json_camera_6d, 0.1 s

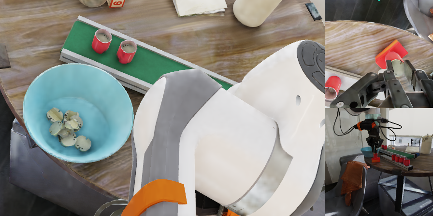R 22 96 700, -37 40 83, -92 -7 -38, 25. Camera 711, 31 -43 -85
{"arm": {"position": [0.022, 0.096, 0.700], "rotation": [0.100, 0.912, -0.397, -0.922, -0.065, -0.381], "gripper": 0.025}}

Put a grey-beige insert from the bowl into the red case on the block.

{"arm": {"position": [0.021, 0.096, 0.703], "rotation": [0.100, 0.913, -0.397, -0.922, -0.064, -0.381], "gripper": 0.000}}
